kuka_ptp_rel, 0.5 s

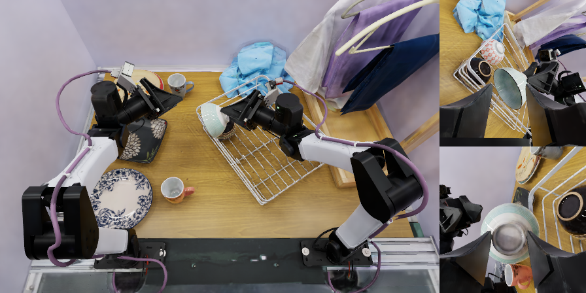R joints 29 98 52 37 -21 62, 384 8 196, 64 76 -15, 23 -37 -90, 50. L joints 0 81 50 20 43 -50, 390 170 248, 71 -68 -16, -28 -48 83, 48. Camera -111 42 853, 49 -1 -87, -1 -100 0

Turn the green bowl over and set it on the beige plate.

R: PTP_REL {A1 1.68, A2 3.91, A3 -0.65, A4 9.44, A5 2.62, A6 7.58}
R: GRIP(9.5)
L: PTP_REL {A1 -2.26, A2 -6.63, A3 -5.69, A4 2.40, A5 -4.12, A6 -8.83}
L: GRIP(38.3)
